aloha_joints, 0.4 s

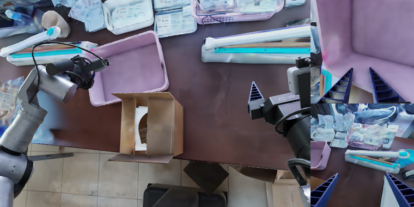R joints -18 -47 -28 -131 -59 92 -83, 438 -328 344, 77 19 -61, 25 -97 1, 103. L joints -50 42 -38 -67 40 64 130, 551 289 70, 43 4 -90, -85 -31 -41, 37. Camera 298 -198 900, 14 25 -96, 5 -97 -25
[-0.873, 0.737, -0.663, -1.177, 0.706, 1.114, 2.277, 0.35, -0.308, -0.815, -0.491, -2.280, -1.029, 1.601, -1.441, 1.00]

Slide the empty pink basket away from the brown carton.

[-0.656, 0.953, -0.550, -1.417, 0.823, 1.234, 2.130, 0.35, -0.308, -0.815, -0.491, -2.280, -1.029, 1.601, -1.441, 1.00]
